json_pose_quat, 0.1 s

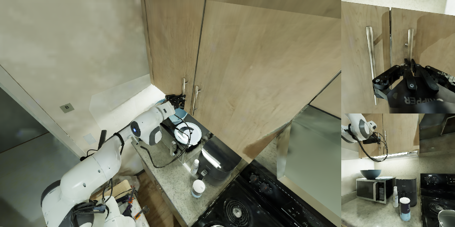R 619 204 717, 97 23 -9, -23 97 -1, 13. Camera 201 -239 1208, 41 55 -72, 80 -60 0
{"arm": {"position": [0.619, 0.204, 0.717], "rotation": [0.670, -0.088, 0.733, 0.076], "gripper": 0.013}}

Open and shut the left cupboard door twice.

{"arm": {"position": [0.581, 0.210, 0.717], "rotation": [0.671, -0.062, 0.736, 0.056], "gripper": 0.000}}
